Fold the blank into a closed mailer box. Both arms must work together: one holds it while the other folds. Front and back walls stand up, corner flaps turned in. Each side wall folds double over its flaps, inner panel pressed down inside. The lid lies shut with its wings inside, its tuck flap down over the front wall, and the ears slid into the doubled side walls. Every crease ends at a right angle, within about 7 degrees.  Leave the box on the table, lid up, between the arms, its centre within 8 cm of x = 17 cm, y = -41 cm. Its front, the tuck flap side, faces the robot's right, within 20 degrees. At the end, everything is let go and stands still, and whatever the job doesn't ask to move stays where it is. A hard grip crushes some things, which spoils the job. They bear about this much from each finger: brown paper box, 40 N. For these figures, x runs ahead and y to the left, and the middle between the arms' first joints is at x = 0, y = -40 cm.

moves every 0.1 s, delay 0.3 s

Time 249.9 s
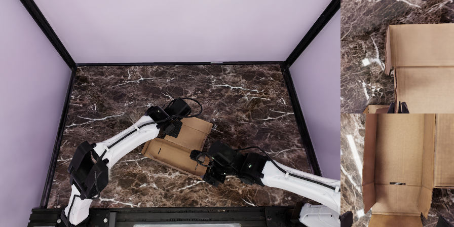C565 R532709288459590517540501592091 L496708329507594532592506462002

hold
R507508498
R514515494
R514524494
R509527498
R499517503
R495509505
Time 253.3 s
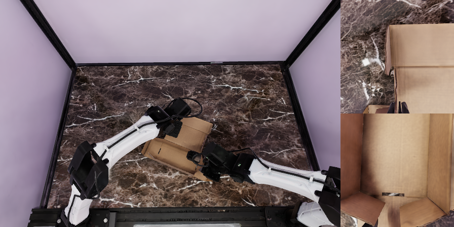C565 R530721290461591516540501592037 L496708329507594532592506462002

R490493502
R491494501
R498492499
R503489496
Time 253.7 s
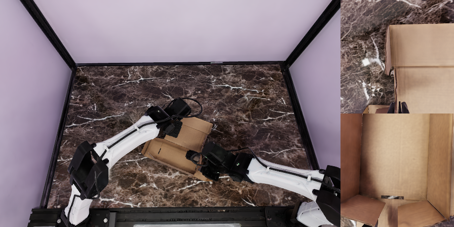C565 R529720291461591516540501592037 L496708329507594532592506462002

R506478495
R508468494
R510459493
R510456494
R507466496
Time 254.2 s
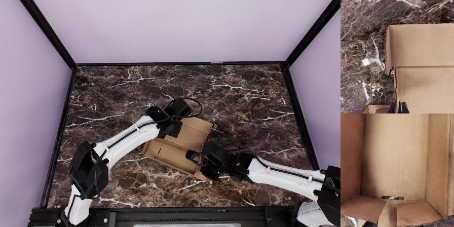C565 R529718290460590517540501592037 L496708329507594532592506462002

R504476497
R503487497
R503491497
R501490499
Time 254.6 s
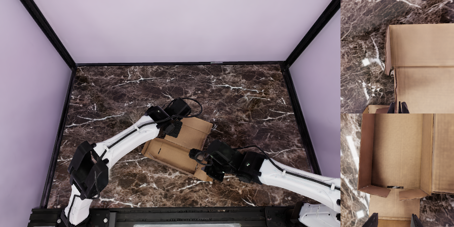C565 R531709289459590517540501592037 L496708329507594532592506462002

R500489500
R499489500
R498490501
R499494501
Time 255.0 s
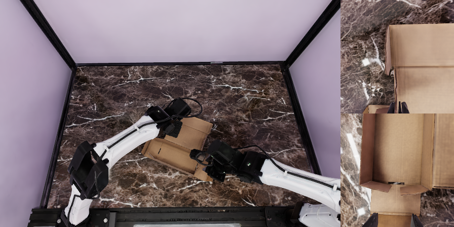C565 R532709288461591516540501592037 L496708329507594532592506462002

hold
hold
hold
R498512500
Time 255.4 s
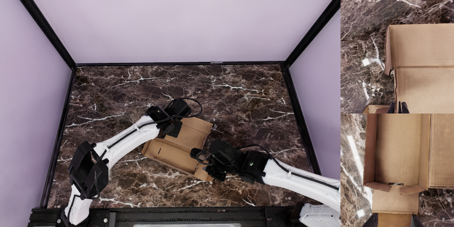C565 R532706289459590517540501592037 L496708329507594532592506462002

R497522500
R495532500
R495542500500501499500
R494542500
R491534503
R488522505
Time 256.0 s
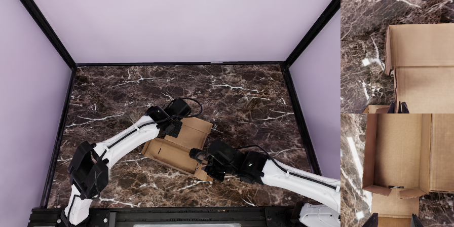C565 R530710289459590517540501592037 L496708329507594532592506462002

R488515506
R488511506
R487507507
R488505508
